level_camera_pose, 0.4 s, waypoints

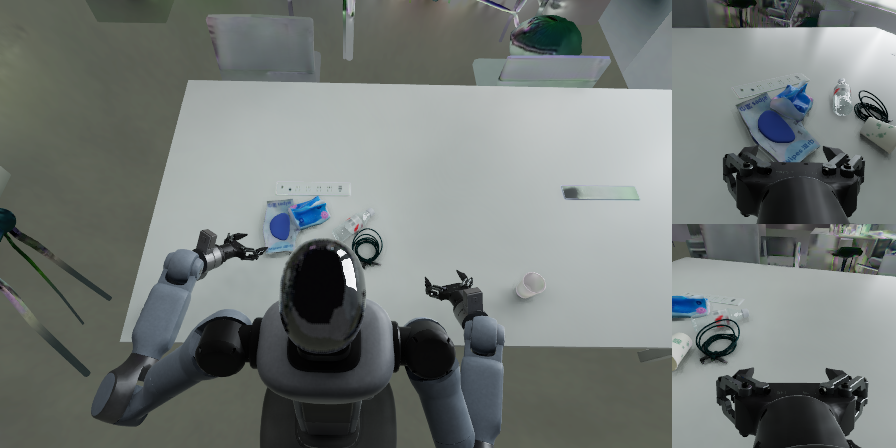R 338 1211 473, -15 58 80, 98 -2 20, 103. L -262 1229 596, 54 63 56, 80 -16 -58, 95. Camera 1343, 0 88 47, 100 0 0
R585803368485558580598498520103 L435807399554563556580484442095

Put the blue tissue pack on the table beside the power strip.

L453814433574562525553469421088
